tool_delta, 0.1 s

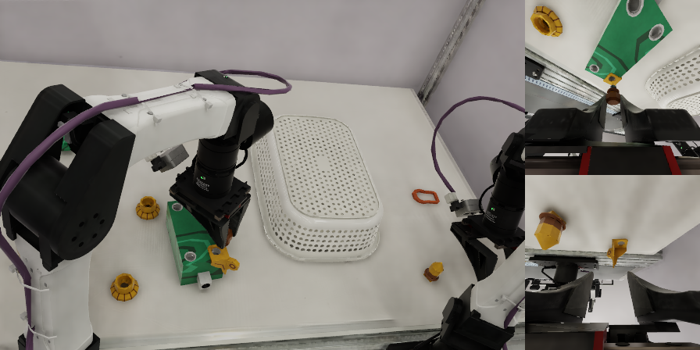R 563 659 458, 8 94 -34, 97 0 25, 69. L 53 613 454, -1 100 -1, 55 2 83, 26. Camera 731, 14 71 69, 98 -19 0

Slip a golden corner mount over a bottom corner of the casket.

R500500500500500500501 L501502504499500500474
